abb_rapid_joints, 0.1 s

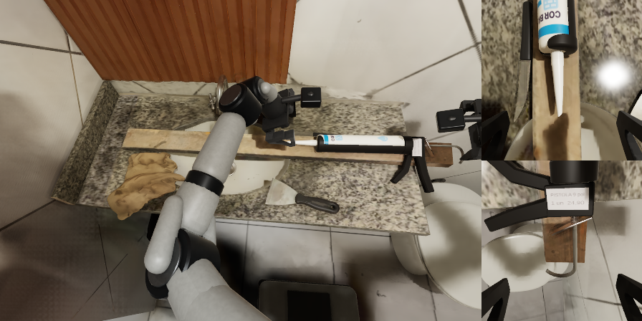R joints -47 56 -43 -112 -22 42 -80, 551 -233 138, 17 -2 -99, 99 -4 17, 89. L joints -40 40 -27 -88 -3 16 -86, 586 163 122, -3 -52 -85, -100 5 0, 89. Torso joints 700. Base. Camera 215 235 671, 44 9 -89, 6 -100 -7
T_ROB_R: MoveAbsJ [-47.2,56.0,-43.4,-112.5,-22.4,41.6,-80.0], vmax, fine, tool0;
T_ROB_R: g_MoveTo 89.1;
T_ROB_L: MoveAbsJ [-40.3,40.5,-26.7,-87.7,-3.1,15.8,-85.7], vmax, fine, tool0;
T_ROB_L: g_MoveTo 89.3;
Set_torso [699.6];
Set_base [0.0,0.0,0.0];

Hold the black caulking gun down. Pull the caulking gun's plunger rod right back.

T_ROB_L: g_MoveTo 89.1;
Set_base [6.4,-7.1,0.0];
